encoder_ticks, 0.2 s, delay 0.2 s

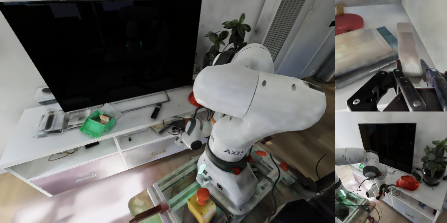R joints -57 91 18 -105 152 113 -25, 476 -169 37, 85 -26 -46, -30 -95 -2, 34. Camera -129 297 898, 62 -38 -68, -52 -85 0
1403,3084,2256,853,3780,3332,1766,34

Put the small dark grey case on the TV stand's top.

1386,3048,2260,798,3780,3311,1746,0
